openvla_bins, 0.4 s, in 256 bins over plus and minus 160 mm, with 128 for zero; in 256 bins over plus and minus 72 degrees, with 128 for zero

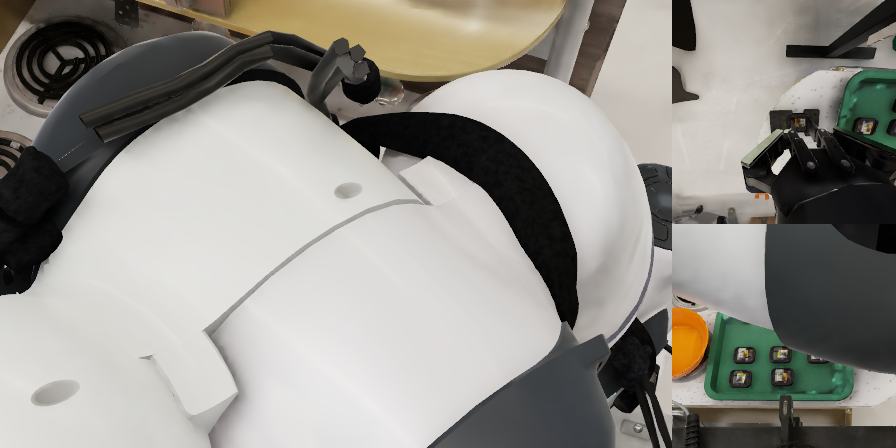R 203 152 969, -1 48 88, -96 -26 14, 28. Camera 954, 0 -48 -88

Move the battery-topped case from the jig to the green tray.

130 131 136 128 128 128 158
